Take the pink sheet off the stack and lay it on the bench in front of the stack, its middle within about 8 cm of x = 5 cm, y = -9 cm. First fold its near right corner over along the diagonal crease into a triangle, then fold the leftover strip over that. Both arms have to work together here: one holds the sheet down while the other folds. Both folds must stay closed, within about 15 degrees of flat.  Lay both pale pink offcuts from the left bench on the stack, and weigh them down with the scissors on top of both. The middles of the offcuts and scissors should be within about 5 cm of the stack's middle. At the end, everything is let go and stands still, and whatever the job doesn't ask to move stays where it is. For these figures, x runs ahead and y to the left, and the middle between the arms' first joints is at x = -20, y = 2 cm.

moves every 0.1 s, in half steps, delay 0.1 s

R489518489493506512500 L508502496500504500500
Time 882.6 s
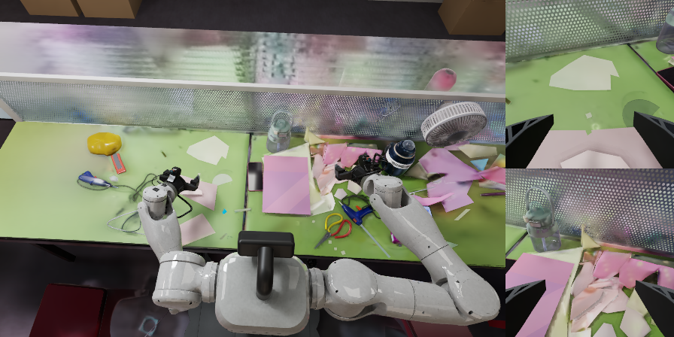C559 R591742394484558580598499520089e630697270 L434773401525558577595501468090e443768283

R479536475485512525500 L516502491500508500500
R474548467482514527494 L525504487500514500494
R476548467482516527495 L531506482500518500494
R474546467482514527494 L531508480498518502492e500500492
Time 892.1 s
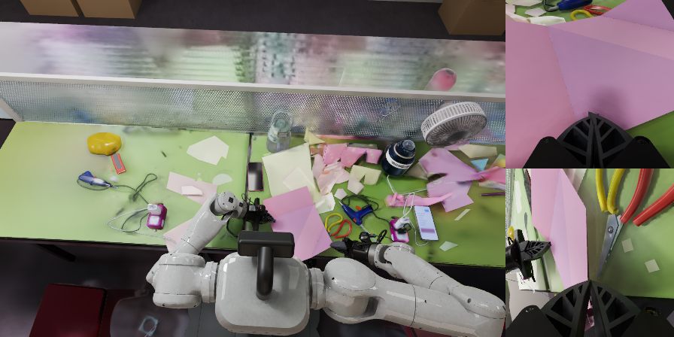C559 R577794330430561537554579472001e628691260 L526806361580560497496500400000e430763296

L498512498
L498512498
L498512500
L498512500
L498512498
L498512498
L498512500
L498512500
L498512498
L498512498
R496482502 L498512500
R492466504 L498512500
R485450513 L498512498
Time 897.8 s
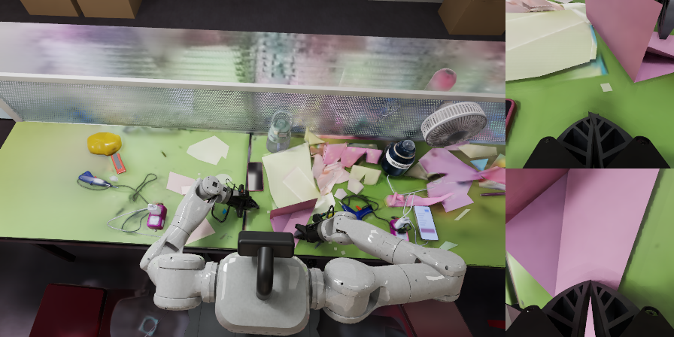C559 R544806342444581514578558479000e628711288 L508806377578562498498499400000e425757306

R506506504 L504492508
R506506504 L506492504
R506506504 L506492502e494494508
R506506504 L506492502e494494506
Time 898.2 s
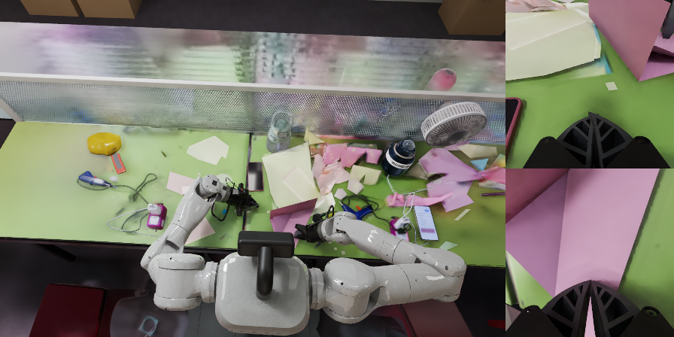C559 R544806342444581514578558479000e628711288 L508806378579562498498499400000e425757307

R508506504 L502492504
R508506504 L504492502
R508506504 L504494500
R506506504 L504496500
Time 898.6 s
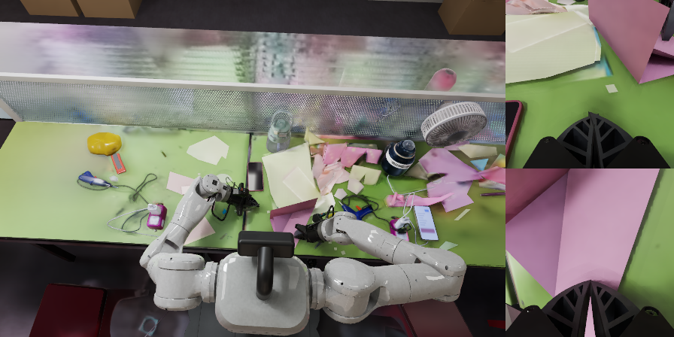C559 R544806342443581514578558479000e628711288 L508805378579562498498500400000e424756308

R506506504
R508506504
R508506504
R506506504
R506506504
R508506504
R508506504 L522502503
R506506504 L548502503
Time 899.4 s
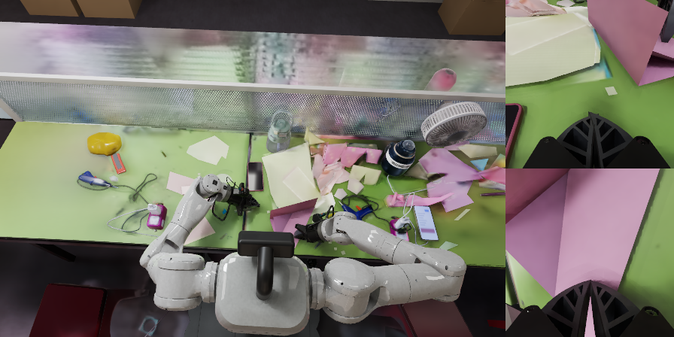C559 R544806343443581514578558479000e628711288 L510805378579561498497500400000e425757308

R506506504 L556502505
R508506504 L550500507
R508506504 L534486502
R506506504 L523472491
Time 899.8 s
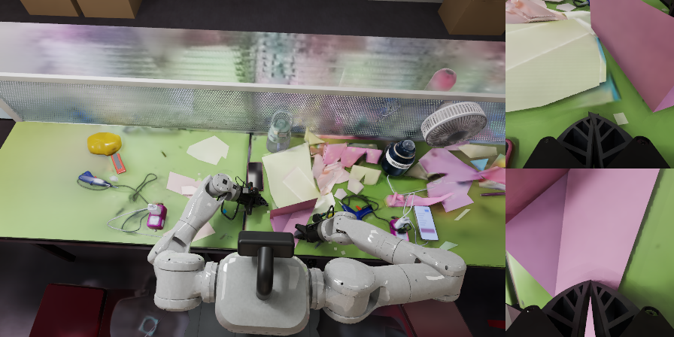C559 R544806343443581514578558479000e628711288 L519805379579561498497500400000e430758311

R508506504 L513460485
R508506504 L507456482
R508506504 L506456470
R508506504 L510458459
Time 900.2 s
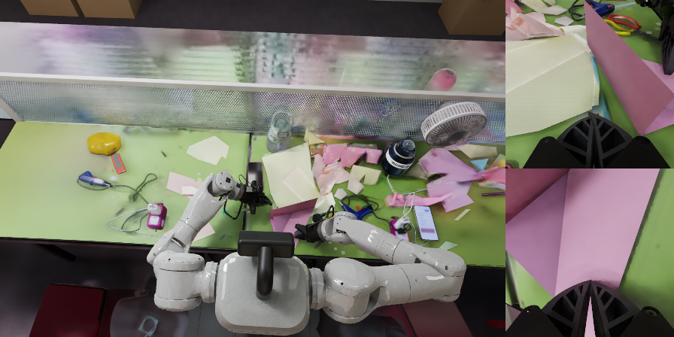C559 R544806343443581514578558479000e628711288 L522796376579561498498500400000e429758310

R508506504 L513470449
R508506504 L513480445
R508506504 L514496439
R508506504 L514506439
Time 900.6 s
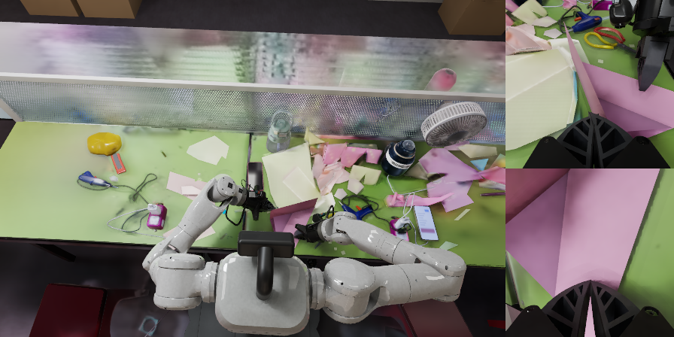C559 R544806343443581514578558479000e628711288 L525790366579561498497500400000e426759304

R508506504 L514520439
R508506504 L515530443
R508506504 L511540453
R508506504 L508542463
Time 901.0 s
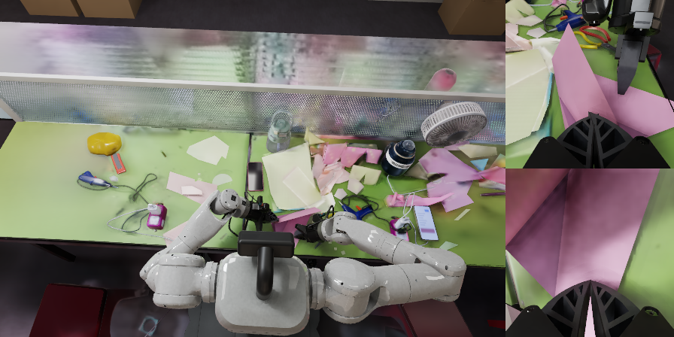C559 R544806343443581514578558479000e628711288 L529794356579561498497500400000e425761297

R508506504 L503530478
R508506504 L502530494
R508506504 L502530504
R508506504 L502530504
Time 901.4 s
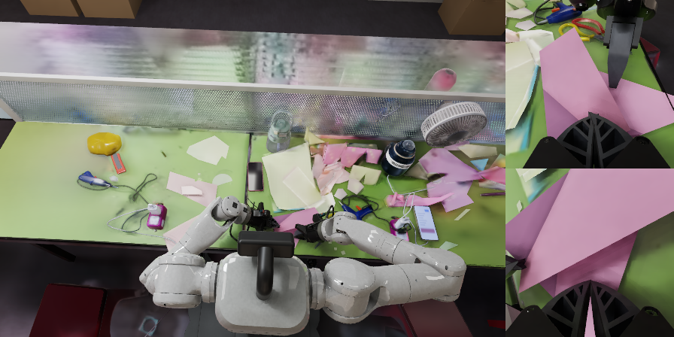C559 R544806343443581514578558479000e628711288 L529800352579561498497500400000e425761294

R508506504 L500520504
R508506504 L500518504
R508506504 L500516506
R508506504 L500514506
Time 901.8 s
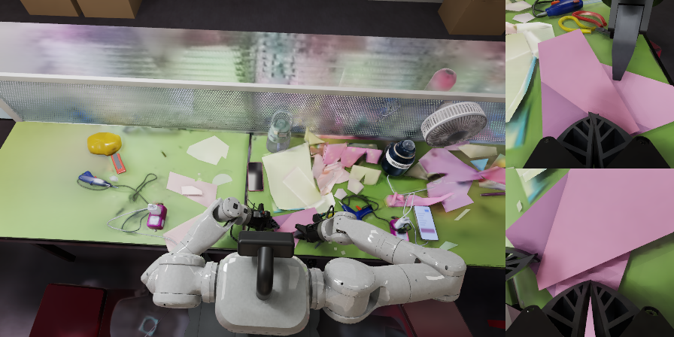C559 R544806343443581514578558479000e628711288 L530804353579561498497500400000e426762294

R508506504 L500514506
R508506504 L500510504
R508506504 L500510502
R508506504 L500512502
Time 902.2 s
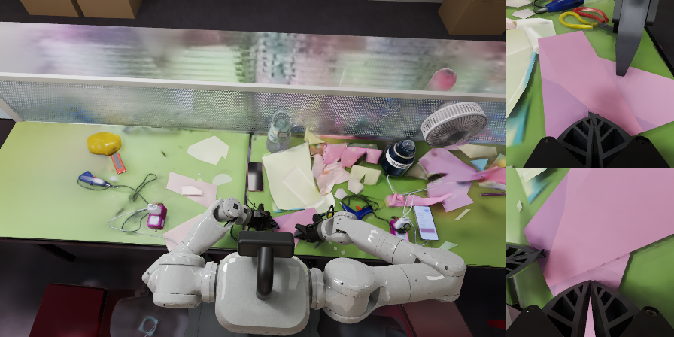C559 R544806343443581514578558479000e628711288 L530806354579561498497500400000e427762294

R508506504 L500510500
R508506504 L500508500
R508506504 L498508500
R508506504 L498508500
R508506504 L498508500
R508506504 L498508500
R508506504 L498508500
R508506504 L498508500
R508506504 L498508500
R508506504 L496508498
R508506504 L496508498
R508506504 L498508500
R508506504 L498508498
R500506496 L489508491
R493506488 L483508483
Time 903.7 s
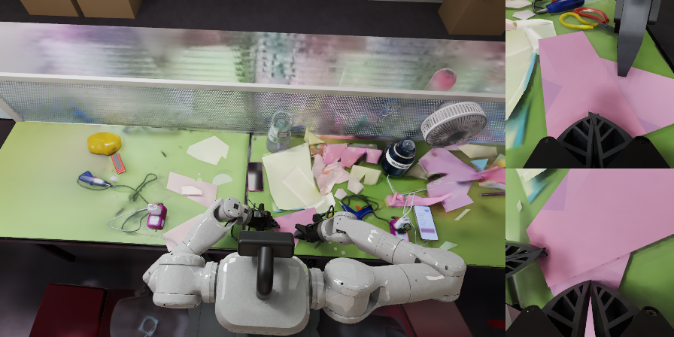C559 R544806343443581515578558479000e628711288 L530806354580561498497500400000e427762294

R489506483 L479508479
R489506477 L481508481
R489506475 L483508483
R495506480 L487508489
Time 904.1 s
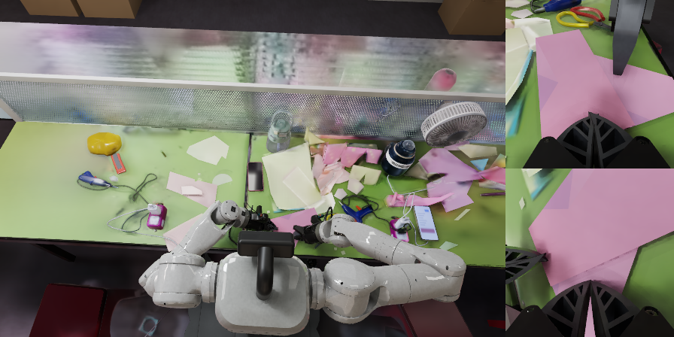C559 R542806341444581516578558479000e628711287 L528806352579561498497501400000e425762291

R495506484 L489508489
R495506482 L487508487
R493506482 L487508485
R493506480 L487508485
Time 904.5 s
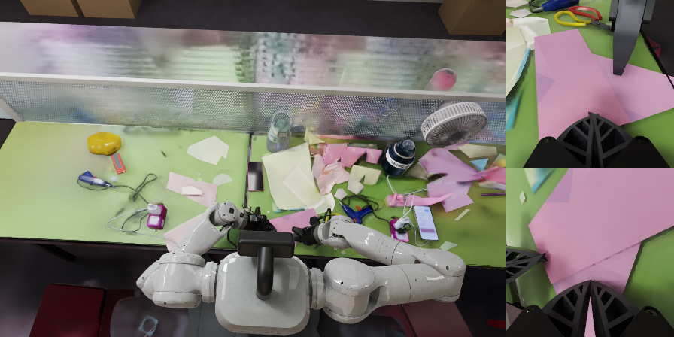C559 R540806340444581516578558479000e628711287 L526806350580561498497501400000e424761290

R495506484 L489508489
R497506484 L491508490
R499506488 L494506494
R501506490 L494506494
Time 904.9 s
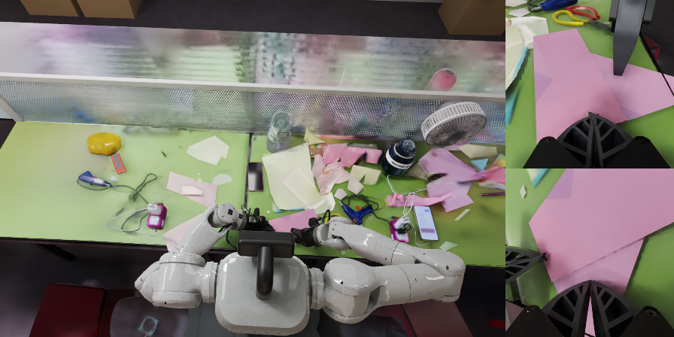C559 R539806339444581516578558479000e628711287 L525806349580561498497501400000e422761289

R501506490 L496508494
R501506490 L496508494
R501506490 L496506496
R501506490 L496506496
R501506490 L496506496
R501506490 L496506496
R501506490 L496506496
R501506490 L496506496
R501506490 L496506496
R501506490 L496506496
R506478492 L488476497
R510450491 L480446499498502502500
R518450507502506494514 L463444516504504502514
R521466511503510490507 L448460529506506506508
R518474507501510490500 L444474531504504506505
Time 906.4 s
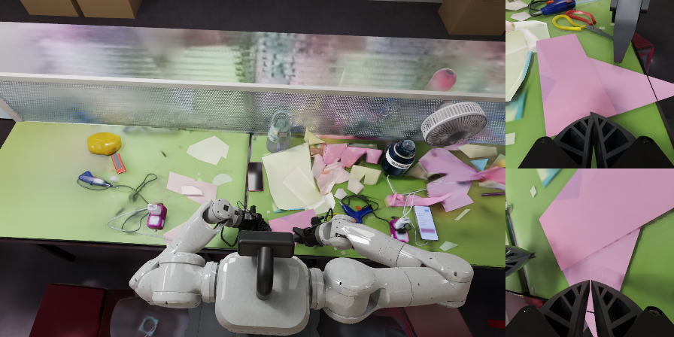C559 R541799337447583515580556476005e629707283 L519799349578563496495499400006e418758290

R521482509501512488500 L444476533504504506505
R525490513501514484500 L438480534502506506507
R523492511501516484500 L434480538502506506500
R515494509501510490500 L456486531504504504500
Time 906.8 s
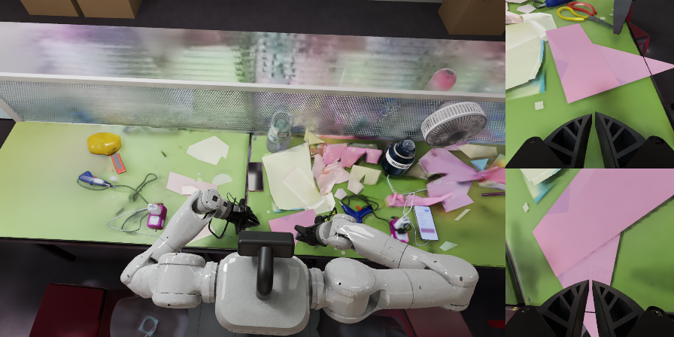C559 R545797338457588520582547468005e629705282 L506796354574567493491499400014e412754294

R516494507499510490509 L458486529504504504508
R523494511499514486509 L445482527502506506507
R523492509501516486506 L434480538504506508500
R514494507501510490500 L458484529504504504500e471466524
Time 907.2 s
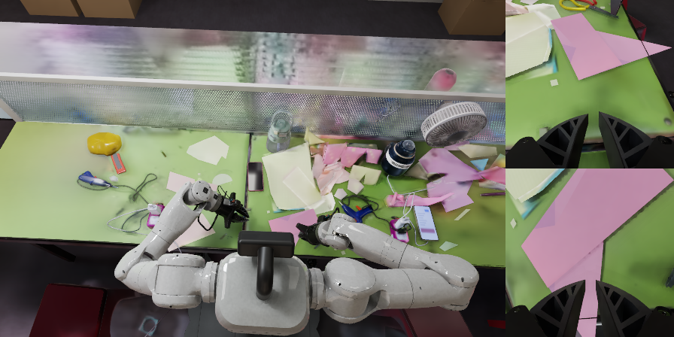C559 R549796339467592522583539460012e629705282 L495794359571570491487500401020e408749297

R514494507501510490506 L458484529502502504508e471462524
R521492511501514486506 L442486529502506508508
R521492509499514484500 L434482536504506508505
R513494509501510490500 L459484526504504504500
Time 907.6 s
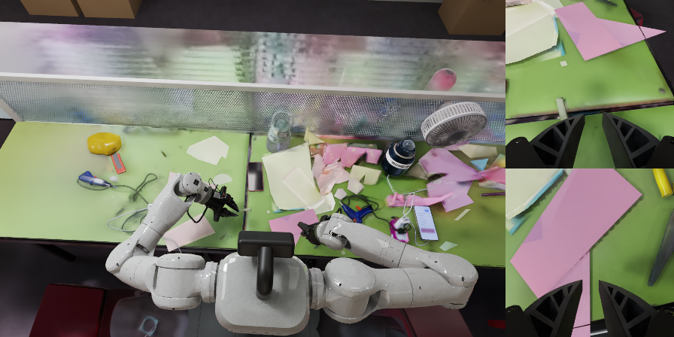C559 R553796340478595524582531453018e629706283 L484792364567573489483500401028e403742302

R513494509501510490507 L457484527502504504508e479462521
R522494507499514486506 L448482529502506504508e475454525
R521492511501514486500 L430480540504504508500
R513494509501510490500 L455484527504504506500
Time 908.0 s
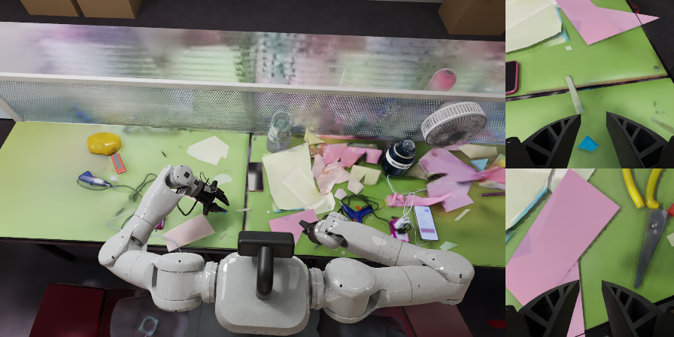C559 R557795340489596525580523445023e629707286 L474790369564576487480500402035e400736305

R512494507501510490507 L459484526504504504508
R521492509501514486507 L447484527502508506508e489462523
R523492511501514484500 L436482536502506508500e488456527
R513494509501510490500 L456482529504504506500
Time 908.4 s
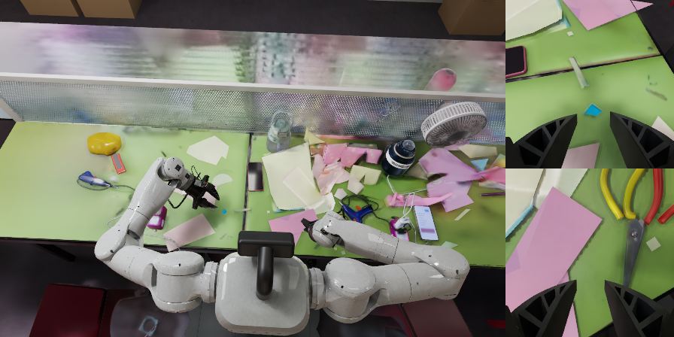C559 R561794341501597525577516438029e628709289 L463788373560578485476499403043e398731309

R517494509499512490506 L460490528504504502505
R527494510499516484506 L448500529502506504505
R525496515501516484500 L446502533502504506500e499472524
R531504514501512488500 L454514531e502474526
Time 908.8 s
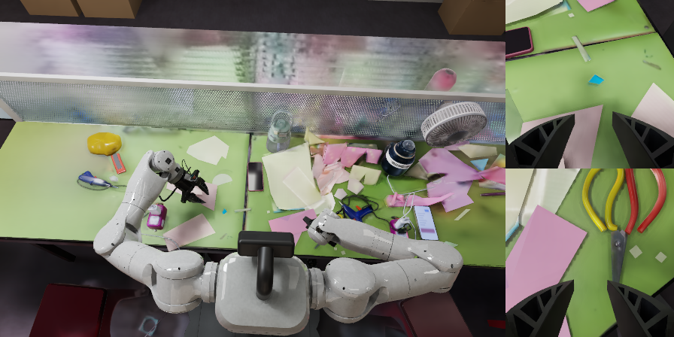C559 R565793342513596524571508430034e627711293 L452788378556581483473499404047e398728313

R541512514501512488500 L450522531504502504500
R543514512499512488500 L459524526
R522508507500506494500 L485512515
R520510507500504496500 L491512511500502500500e503484516
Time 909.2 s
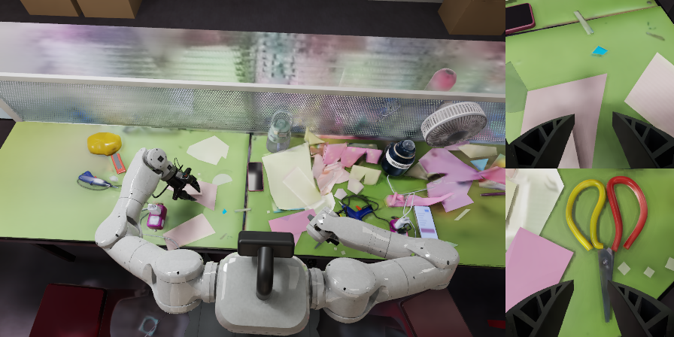C559 R571795344521595523567503426034e626712295 L442792383554582484472500404048e399725316

R526514506500504496500e502486500 L489516511e503480520
R528514506500504496500e502486500 L481514515
R526510506502504496500 L487508515
R520508507 L495508510502502500500
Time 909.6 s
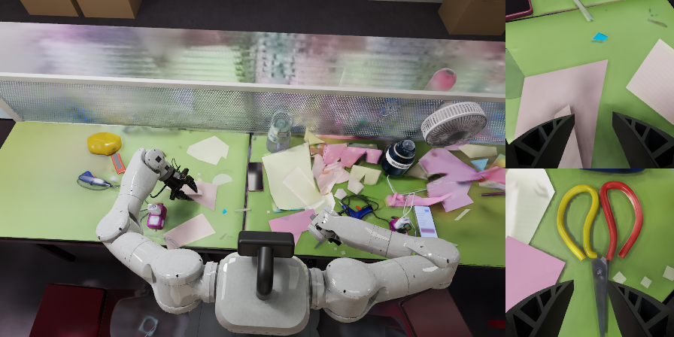C559 R575798345524595522566501424034e626711295 L439796385554583483471499404048e400723319

R518506505500504498500 L496506508
R516506505 L498506506e501482512
R514504505 L498506506e501478512
R514504503500504498500 L492502508
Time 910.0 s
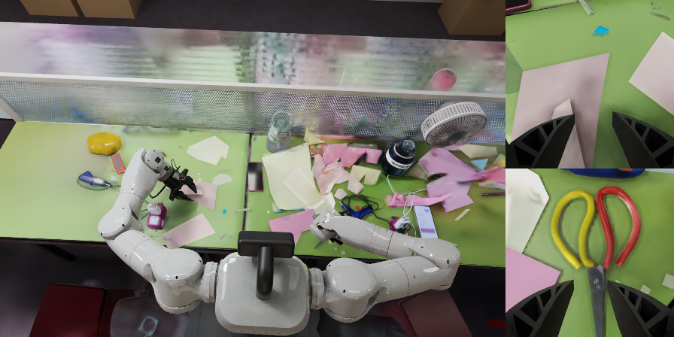C559 R578799346525594522565501424034e626710295 L437799385554583483470499404048e401722321

R514506503 L497500510
R512504503 L502500508
R508502502 L504498506
R506500502 L506496506e500490506
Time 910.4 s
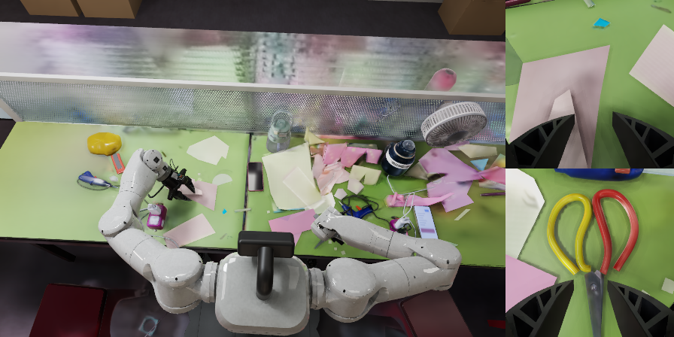C559 R579800346526594521564500423034e626710294 L435799386553583483471499404048e401721322

R504500502e500492506 L506496504e500490506
R504500502 L504496506
R504498504 L504496506
R504500504 L504498502
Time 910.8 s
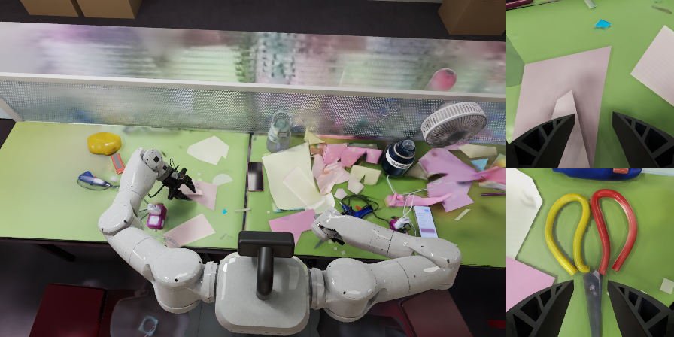C559 R579800346526594521564500423034e627709295 L436799386554583483471500404048e401720322

hold
hold
hold
hold
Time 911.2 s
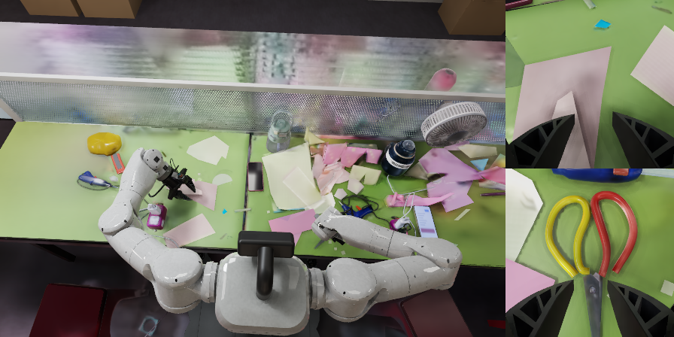C559 R580800346526594521563500423034e627709295 L436799386554583483470500405048e401720323

hold
L504510500
L506516500
L506520498
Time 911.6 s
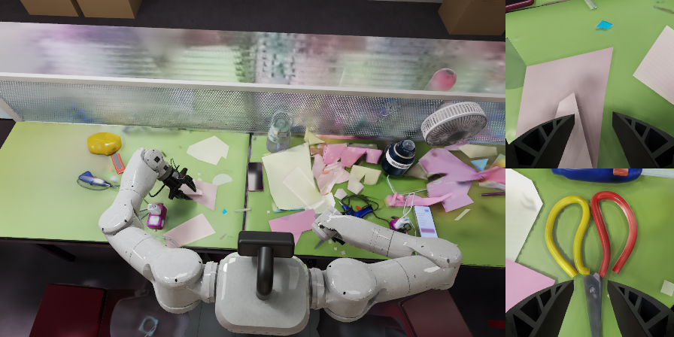C559 R580800346526594521563500423034e627709295 L437800387554583484470501405048e402720323

L502518498
L502516498e500492506
L500512498e498488506
L496508500
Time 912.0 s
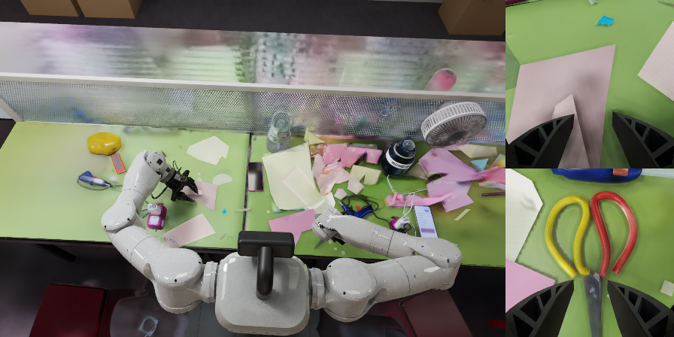C559 R580800346526594521563500423034e627709295 L438803386554582483470500405048e403720324

L496510502
L498510500
L498506498
L498504498
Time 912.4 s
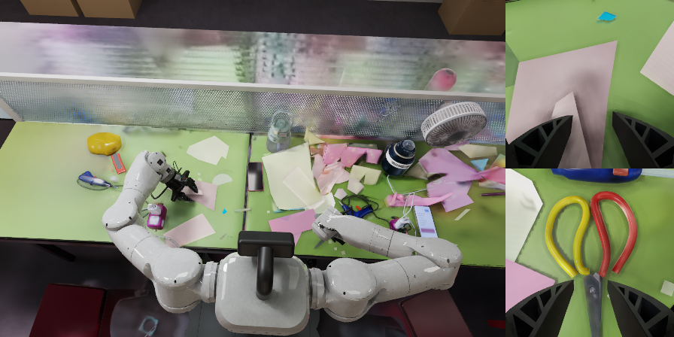C559 R580800346526594521563500423034e627709295 L438804387554583483470500405048e403720324

L498504498500498502460
L498504498500498502460
L498502498500500500467
L498500500500500500486
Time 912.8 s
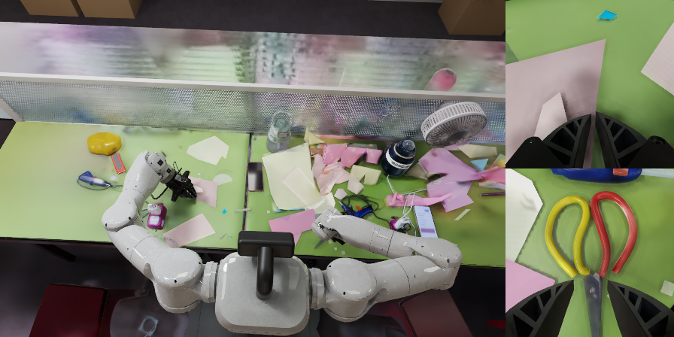C559 R580800346526594521563500423034e627709295 L438805387554583484471500404011e403720324

L500500500498500500492
L500500500500500500492
L502498502500498500492
hold
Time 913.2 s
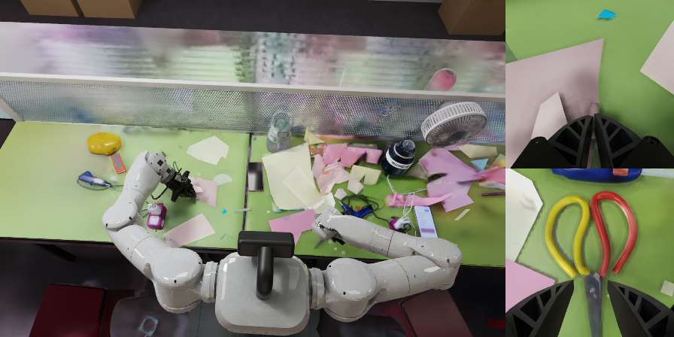C559 R580800346526594521563500423034e627709295 L438805387554583483471500404009e403720324

hold
hold
hold
L498468502
L498434504
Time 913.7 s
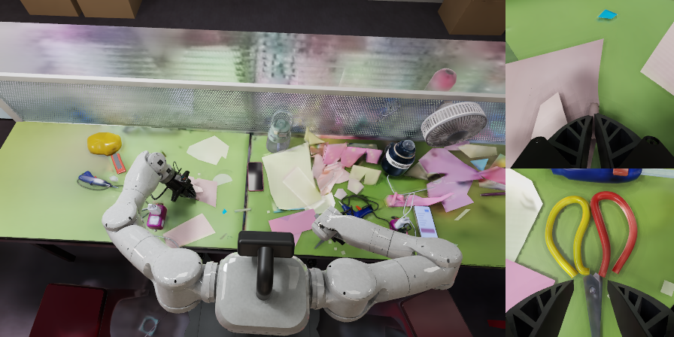C559 R580800346526594521563500423034e627709295 L438804386553583483471499404009e402719324

L497404512
L497392512
L497384514
L497382514
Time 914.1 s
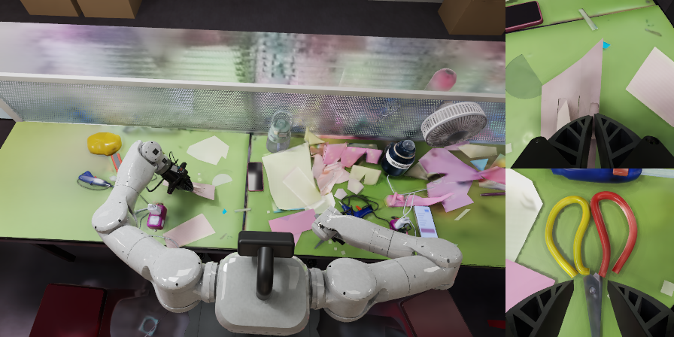C559 R580800346526594521563500423034e627709295 L437785387553583483471498404009e399712322

L499384514
L497384514
L511402519504492504493
L527420520504484504493
